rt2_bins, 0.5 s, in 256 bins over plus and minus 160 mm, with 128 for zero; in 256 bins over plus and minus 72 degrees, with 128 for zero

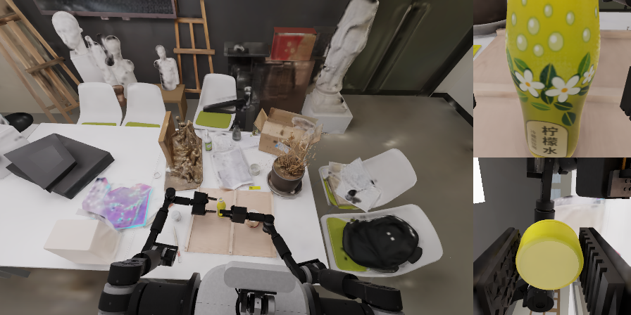R 480 157 224, 1 100 6, 0 6 -100, 30. L 567 216 136, 7 -96 -28, -100 -7 0, 80. Camera -55 58 1410, 63 3 -78, 8 -100 3

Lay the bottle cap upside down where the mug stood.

0 128 128 128 128 128 128 255 75 137 193 112 126 122 76
